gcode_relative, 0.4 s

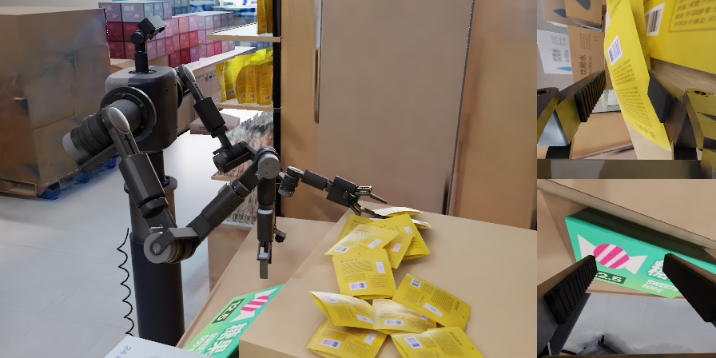R 459 -417 216, -1 0 -100, -1 -100 0, 74. L 815 59 221, 94 -14 -33, -34 -10 -94, 46. Camera 615 -1772 988, -10 93 -34, 99 11 0

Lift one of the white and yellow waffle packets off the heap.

T2 G91 G1 X1.9 Y1.0 Z6.6 A-4.9 B-4.7 C1.6 S32.1
